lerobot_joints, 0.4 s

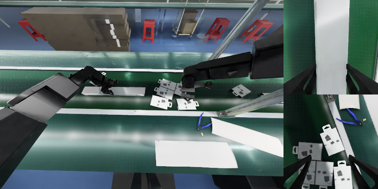R joints -86 40 127 -93 106 -8 -75, 496 -289 136, -12 -40 -91, -93 36 -4, 99. L joints 47 -33 -54 51 3 -72 -14, 581 259 32, 0 -35 -94, -100 0 0, 62. Torso joints 40. Base. Camera 219 23 588, 51 0 -86, 0 -100 0
{"right_j1.pos": -85.7, "right_j2.pos": 39.6, "right_j3.pos": 126.8, "right_j4.pos": -93.5, "right_j5.pos": 106.2, "right_j6.pos": -7.7, "right_j7.pos": -74.9, "right_grip.pos": 99, "left_j1.pos": 46.9, "left_j2.pos": -33.2, "left_j3.pos": -53.6, "left_j4.pos": 51.1, "left_j5.pos": 2.9, "left_j6.pos": -71.8, "left_j7.pos": -14.2, "left_grip.pos": 62, "t1.pos": 40.0, "forward.pos": 0.0, "left.pos": 0.0, "turn_left.pos": 0.0}

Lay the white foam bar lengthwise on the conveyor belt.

{"right_j1.pos": -79.0, "right_j2.pos": 42.4, "right_j3.pos": 124.5, "right_j4.pos": -93.7, "right_j5.pos": 128.2, "right_j6.pos": -24.0, "right_j7.pos": -64.3, "right_grip.pos": 99, "left_j1.pos": 47.0, "left_j2.pos": -33.0, "left_j3.pos": -53.9, "left_j4.pos": 50.6, "left_j5.pos": 2.5, "left_j6.pos": -71.5, "left_j7.pos": -13.7, "left_grip.pos": 58, "t1.pos": 40.0, "forward.pos": 0.0, "left.pos": 0.0, "turn_left.pos": -0.1}
